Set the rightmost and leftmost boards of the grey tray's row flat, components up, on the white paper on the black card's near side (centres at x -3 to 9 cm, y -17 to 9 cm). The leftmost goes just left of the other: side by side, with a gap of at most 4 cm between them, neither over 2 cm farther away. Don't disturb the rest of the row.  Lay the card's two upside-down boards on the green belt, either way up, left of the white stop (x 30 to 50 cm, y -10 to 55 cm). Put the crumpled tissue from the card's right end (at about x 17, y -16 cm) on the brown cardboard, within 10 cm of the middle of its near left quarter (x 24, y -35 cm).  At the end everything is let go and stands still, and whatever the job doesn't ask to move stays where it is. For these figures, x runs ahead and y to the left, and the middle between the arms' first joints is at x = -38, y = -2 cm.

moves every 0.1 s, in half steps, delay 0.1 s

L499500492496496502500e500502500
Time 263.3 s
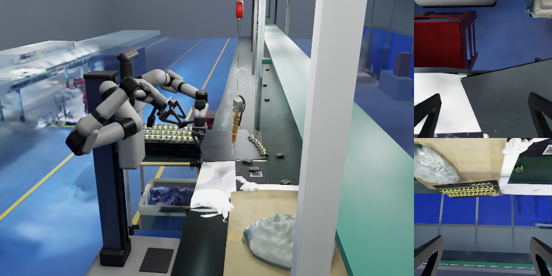C520 R476607615578562490512501599089e379620589 L490672719500600498511502599089e442601788

L501496468483490506500e502508498
L504490437465476514500e506516495
L513480410450462521500e507526493
L529470392438450527500e509534491
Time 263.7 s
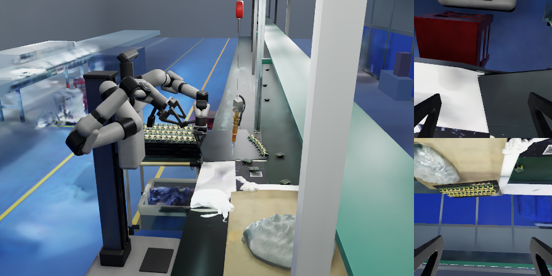C520 R476607615578562490512501599089e379620589 L491670711494598481498519598089e442602788

L552456386429440530500e511542489
L579444393425428532500e511546487
L606442413423418536500e510550483
L631448444428412538500e512550481
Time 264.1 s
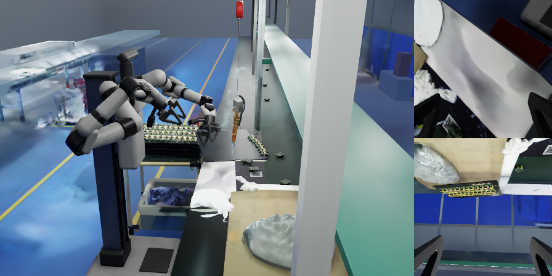C520 R476607615578562490512501599089e379620589 L504660690495574433449555566089e444610785

L647468479436408539500e512550479
L648494511444406540500e510550477
L637524538452406543500e507550475
L612554557463412546500e505548475
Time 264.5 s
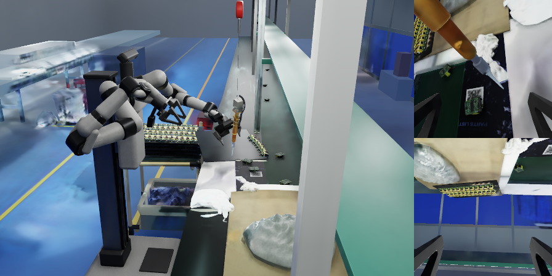C520 R476607615578562490512501599089e379620589 L533656688532544416413548492089e447619781

L585576564475420547500e505544475
L559586562483430546500e505540475
L534586553488444541500e504534477
L514576543494456535500e502528482
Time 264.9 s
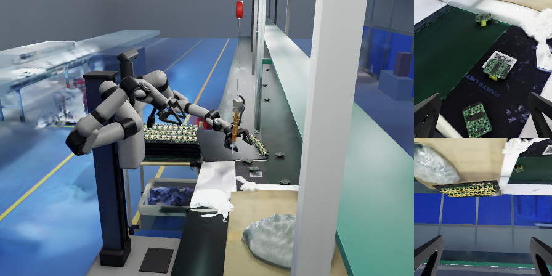C520 R476607615578562490512501599089e379620589 L549674701560549436424510436089e448627776

L503558530497468526500e501520486
L500532516497482514500e499512492
L501512508500492504500e500506496
L502502504
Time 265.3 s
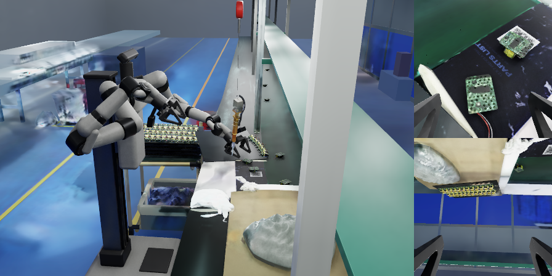C520 R476607615578562490512501599089e379620589 L549682705561556444433499426089e448630774

hold
hold
L502498504
L502498504
hold
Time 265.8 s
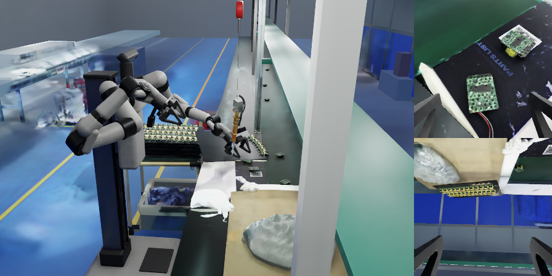C520 R476607615578562490512501599089e379620589 L550682705562556445434500425089e448631774

hold
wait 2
L504508500500498500495
L508518497500496500495
L509528491500496500490
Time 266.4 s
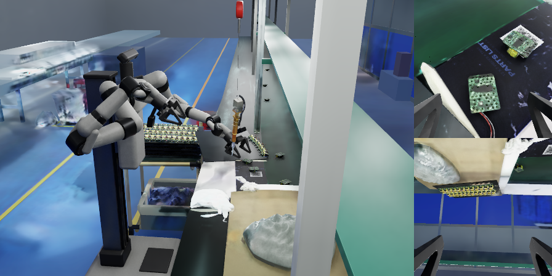C520 R476607615578562490512501599089e379620589 L551683706563556446435500424084e449632773

L509532489500498500490
L509528487498500500490
L507526487498502500490
L503518488498504500490
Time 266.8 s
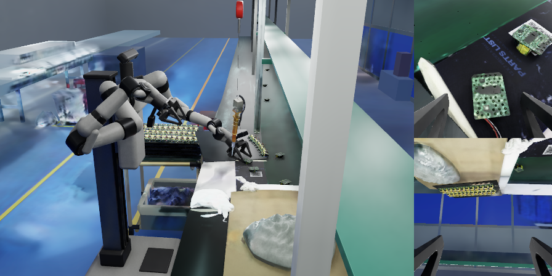C520 R476607615578562490512501599089e379620589 L553688705564556448437500423071e450635770

L499514488498502500490
L499506490500502498490
L497504494500502500490
L498502496500502500490
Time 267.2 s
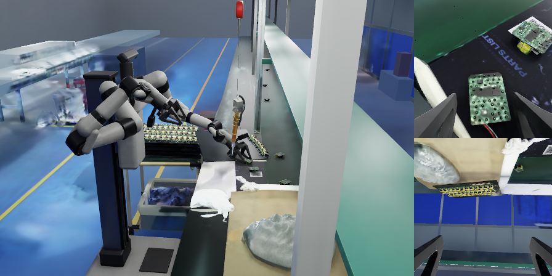C520 R476607615578562490512501599089e379620589 L553690704564556447436500423053e450636768

L498502498500502500490
L498502498500502500490
L498502498500502500490
L498500496500502500490
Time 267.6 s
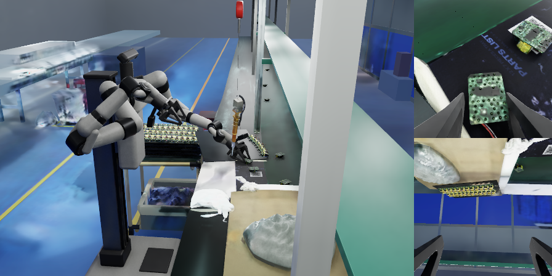C520 R476607615578562490512501599089e379620589 L553690704563556447436500423039e450636768

L500500498500500500490
L500500500500500500490
L500500500500500500495
L500500500500500500495
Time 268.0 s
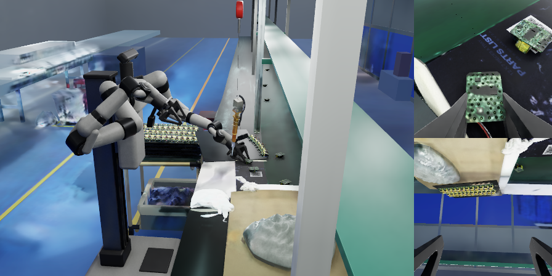C520 R476607615578562490512501599089e379620589 L553691704563556447436499423033e450636768

L500488500500500500495
L498480500500500500505
L498466502
L499452506
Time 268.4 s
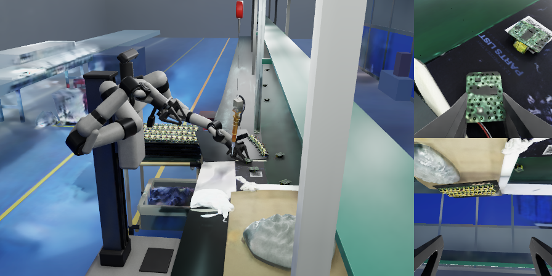C520 R476607615578562490512501599089e379620589 L552689703563557446435499424033e450635769

L503464506
L507482507
L503496506
L500498504
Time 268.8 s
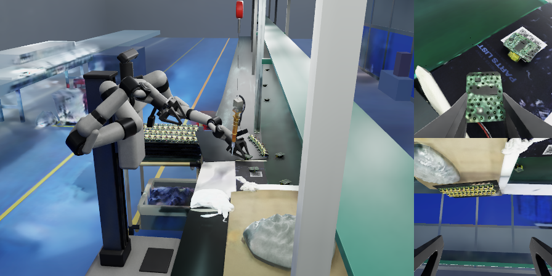C520 R476607615578562490512501599089e379620589 L552684703563556446435499424033e450633771

L500498504
hold
hold
hold
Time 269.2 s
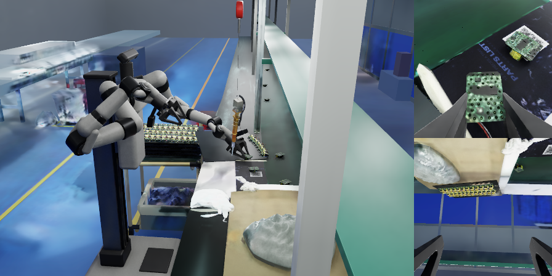C520 R476607615578562490512501599089e379620589 L552684704563556447436499424033e450633771

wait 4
L512498503500498498500e504504496
L541490510501492492500e512512481
L578478516501486486500e524522461
L609468519502478482500e538528440
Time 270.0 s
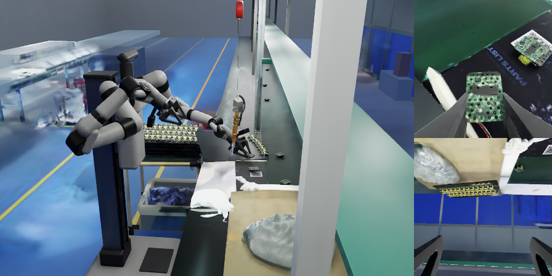C520 R476607615578562490512501599089e379620589 L557683706567555449439501421033e451634768

L622462517500474482500e548530421
L618466510499472486500e552526404
L602484499495470492500e551520394
L580504480492474499500e551510388
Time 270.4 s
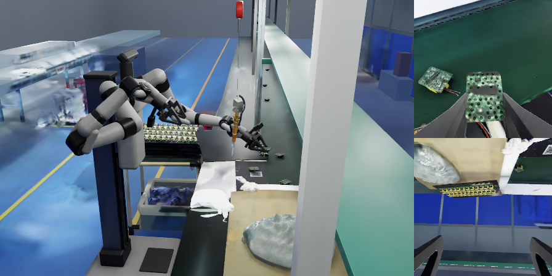C520 R476607615578562490512501599089e379620589 L580678713581548466457509410033e460639754

L558520458492478505500e545500389
L538528440491484511500e540490397
L520526425491490511500e531484408
L509520429493496509500e523484429
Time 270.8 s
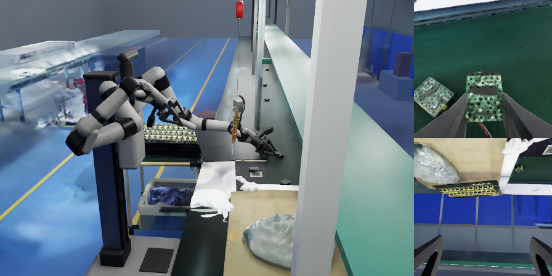C520 R476607615578562490512501599089e379620589 L591683708583550477471503404033e467639735

L503512447497500506500e513488454
L501504476e506492479
L503498490
L502498496
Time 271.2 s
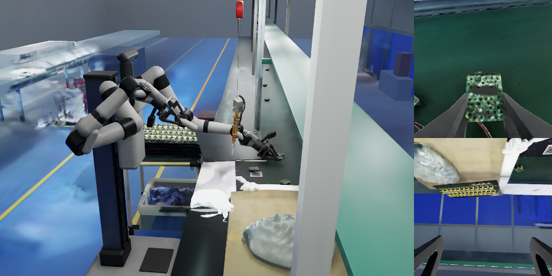C520 R476607615578562490512501599089e379620589 L591685701582553477473499404033e470638727

L501500494
L501498492
L501498494
L501498494
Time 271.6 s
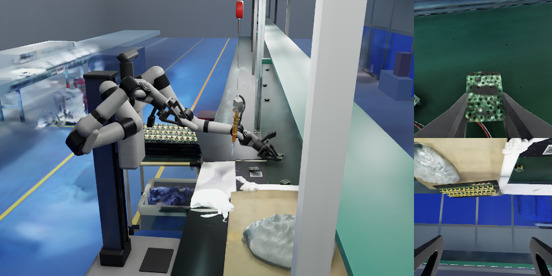C520 R476607615578562490512501599089e379620589 L591685701581553477473500404033e470637726

L500498496
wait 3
L502514500
L506524499
L504524498
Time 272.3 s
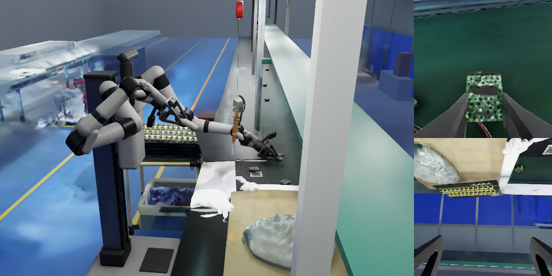C520 R476607615578562490512501599089e379620589 L592687701581553476472500404033e471637726

L504510496
L506500495
L506498497
L502500498500500500514
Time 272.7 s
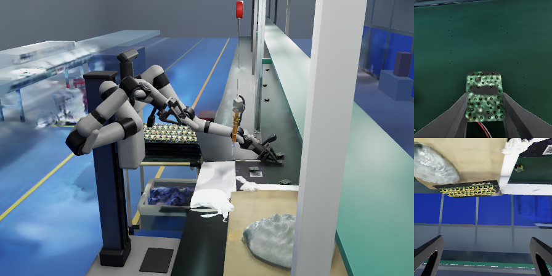C520 R476607615578562490512501599089e379620589 L592690701581554476472500404033e472634724

L500498498498500500513
L502496500500500500509
hold
hold
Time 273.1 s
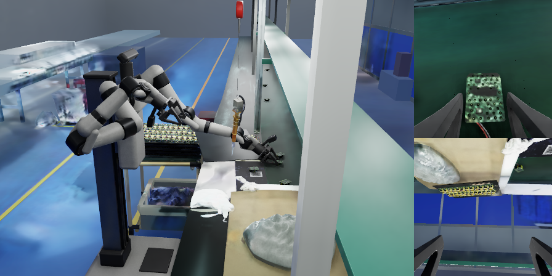C520 R476607615578562490512501599089e379620589 L592690700581553476472500404044e472634724

hold
L496490500
L492480503
L489468507500498498516
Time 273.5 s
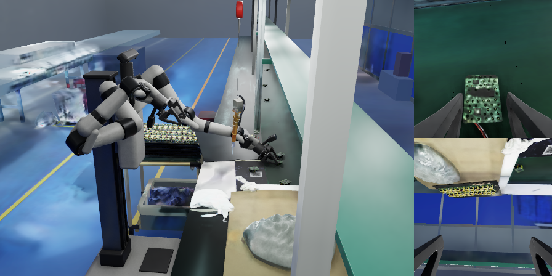C520 R476607615578562490512501599089e379620589 L592688699581553475471499404044e472635724

L480474518500498500516
L482494516500498502510
L489508513
L493512507
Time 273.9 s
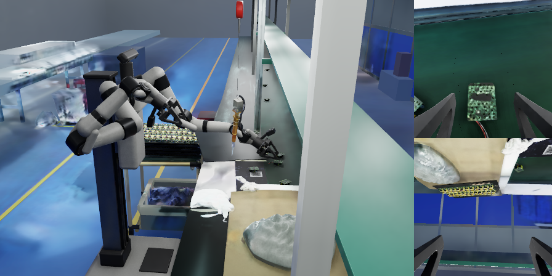C520 R476607615578562490512501599089e379620589 L590681700582552475472499404059e468640728

L494512505
L496510504
L496506504
L498504502
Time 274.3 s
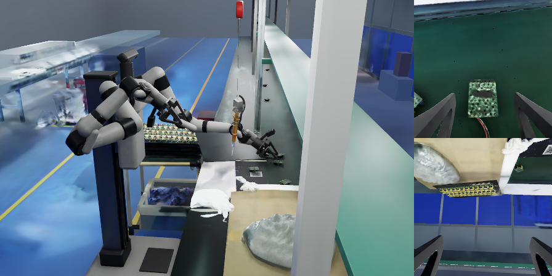C520 R476607615578562490512501599089e379620589 L590682701582552476472499404059e468640728

L496506502
hold
hold
hold
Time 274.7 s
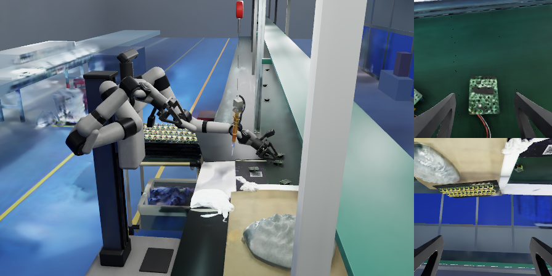C520 R476607615578562490512501599089e379620589 L589684701581553476472499404059e468640729

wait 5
L502500498502502500500e502498500
L503496490500508498500e502496504
L502488480500518496500e503496510
L503482472501528494500e504494516
L500478466501536492500e504490518
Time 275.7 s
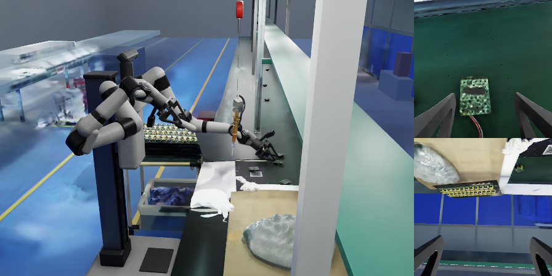C520 R476607615578562490512501599089e379620589 L588684697579552467462498407059e468640730

L496472458503544490500e504488522
L485478455505548491500e504488524
L476482458505552493500e505486526
L466484459508554497500e505484528
